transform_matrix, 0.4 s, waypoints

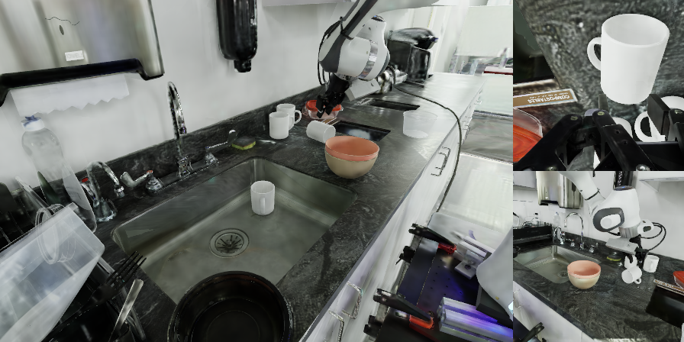R 602 -329 254, 43 -15 -89, 25 97 -5, 42. Camera 152 579 570, 57 -66 -49, -76 -64 -3
matrix: -0.871 0.245 0.426 0.602 0.197 0.968 -0.155 -0.329 -0.450 -0.051 -0.891 0.254; gripper: 0.042

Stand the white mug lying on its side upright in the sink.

matrix: -0.876 0.228 0.425 0.602 0.181 0.972 -0.148 -0.321 -0.447 -0.053 -0.893 0.181; gripper: 0.087
